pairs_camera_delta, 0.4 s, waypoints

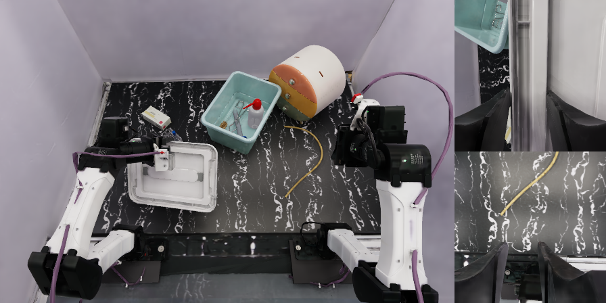R 301 7 729, -3 -17 98, 100 1 3, 33. L -173 -14 839, 78 -8 61, -4 98 19, 37. Camera 949, -1 -50 -86

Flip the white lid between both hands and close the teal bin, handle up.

R: position x=-20 y=-27 z=+11 rotation rx=-2.8 ry=-13.0 rz=+2.8 grip=+1 | L: position x=+50 y=-46 z=-36 rotation rx=+11.0 ry=+10.9 rz=+2.4 grip=-37
